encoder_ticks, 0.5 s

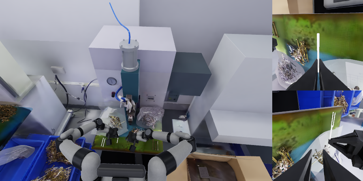R joints -61 44 -90 -105 -47 -16 -13, 340 32 130, 11 67 -73, 4 74 68, 20. L joints -55 50 -74 -89 -62 -49 -11, 374 119 101, -4 -51 -86, 4 86 -51, 2. Camera -122 -59 1201, 69 2 -72, 3 -100 0
1356,2546,1028,849,1510,1865,1895,20,1422,2620,1212,1041,1347,1488,1924,2

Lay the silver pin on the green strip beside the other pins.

1312,2609,1022,810,1528,1826,1904,21,1337,2648,1146,1030,1369,1489,1718,0
